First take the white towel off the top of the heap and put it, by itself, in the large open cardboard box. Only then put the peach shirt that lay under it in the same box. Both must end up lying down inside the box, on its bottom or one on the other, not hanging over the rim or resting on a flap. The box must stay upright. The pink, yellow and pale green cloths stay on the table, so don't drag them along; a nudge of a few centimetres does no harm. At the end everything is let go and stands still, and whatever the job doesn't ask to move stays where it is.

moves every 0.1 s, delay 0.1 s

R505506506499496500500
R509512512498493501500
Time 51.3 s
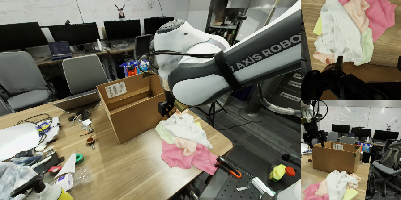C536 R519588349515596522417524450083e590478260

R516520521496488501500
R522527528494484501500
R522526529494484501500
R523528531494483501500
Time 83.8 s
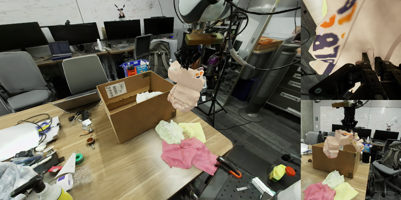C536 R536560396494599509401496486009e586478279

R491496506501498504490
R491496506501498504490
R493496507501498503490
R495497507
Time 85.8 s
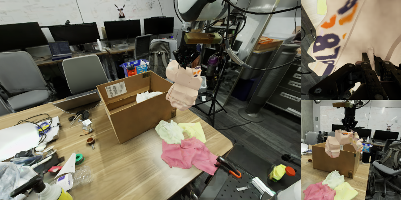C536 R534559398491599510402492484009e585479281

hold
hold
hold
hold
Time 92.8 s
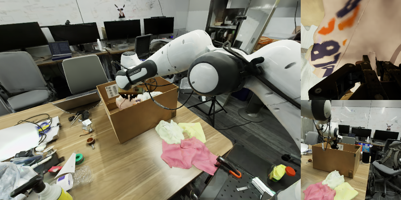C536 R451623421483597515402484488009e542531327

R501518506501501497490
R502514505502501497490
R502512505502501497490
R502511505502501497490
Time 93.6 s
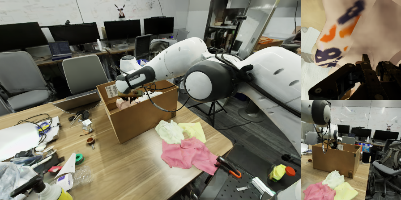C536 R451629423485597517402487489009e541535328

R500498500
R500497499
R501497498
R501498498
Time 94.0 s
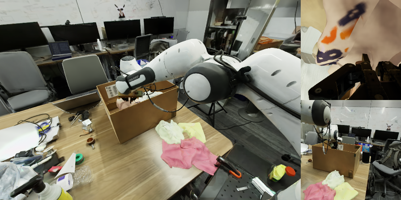C536 R451629423485597518401487489009e540536328

R501498498
R501498498
R501498498
R501499498
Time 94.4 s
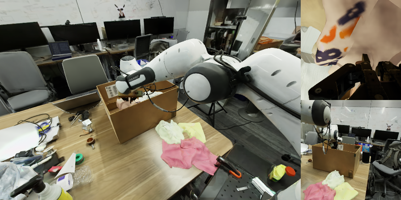C536 R451629423485597517401487489009e540536328

R501499498
R501497498499500500540
R501495498499500500540
R500493498499500500540
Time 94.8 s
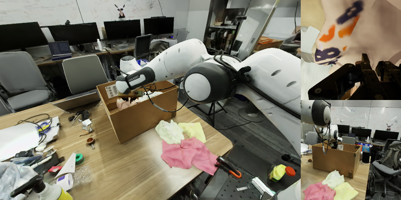C536 R451629423485597517401487489015e540536328

R500491498499500500540
R502484496499500501540
R504478494499500501540
R509462490499500501537
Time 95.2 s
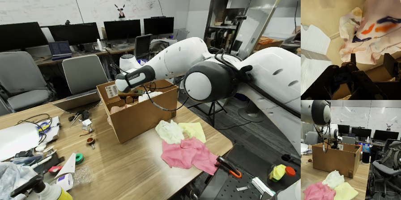C536 R451626424486597518401487489050e541535327

R514449485499500500528
R519437480498500500520
R523430476498500500511
R525428474
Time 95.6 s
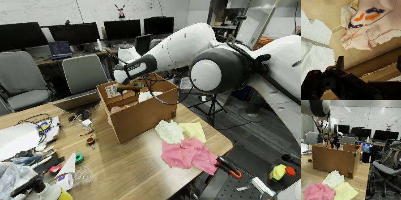C536 R452611423486597519401488489082e543526325

R525429472
R525433471497499501500
R523437471497499501500
R519450474497499501500
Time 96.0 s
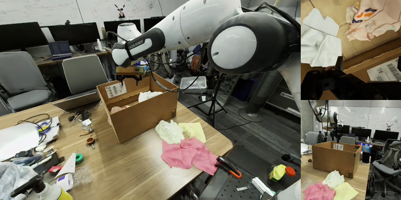C536 R458589419487597520401489489083e549511319

R514463478496499502500
R508481483496499502500
R503495487496499503500
R500503490497498503500
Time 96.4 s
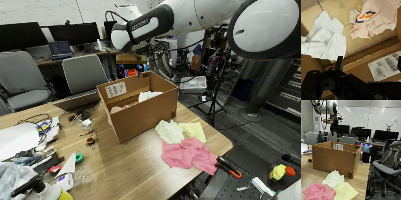C536 R463575415488597520401490490083e553504315

R499506491497498503500
R498504492497498503500
R497502494498498503500
R498500496499498503500
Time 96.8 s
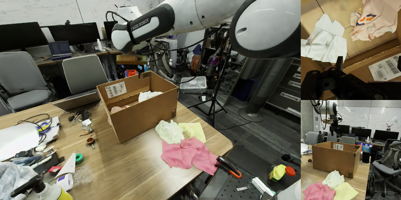C536 R463577414488598518401489490083e554503314

R498499498500498502500
hold
hold
hold
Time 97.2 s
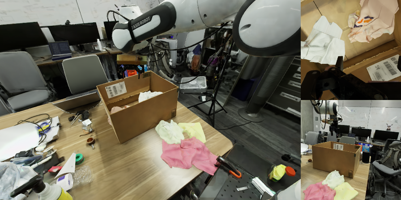C536 R463576413486598517401487489083e554502314

hold
hold
hold
hold
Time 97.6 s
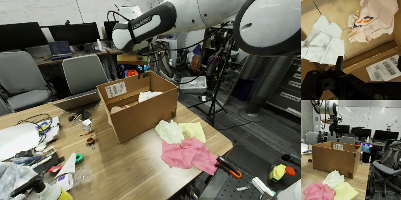C536 R463576412485597517401487489083e555502314

hold
hold
hold
hold
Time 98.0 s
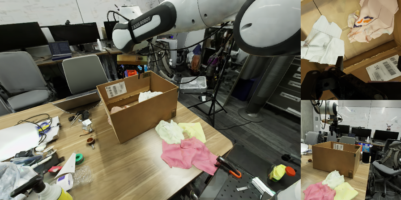C536 R463577412485597517401487489083e555502314

hold
hold
hold
hold
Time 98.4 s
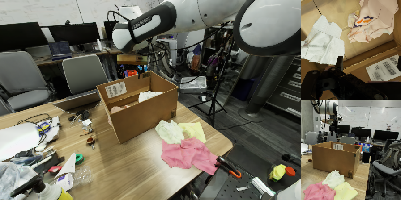C536 R463577412485597517401487489083e555502314

hold
hold
hold
hold
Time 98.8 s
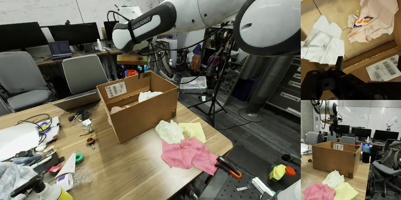C536 R463577412485597517401487489083e555502314

done
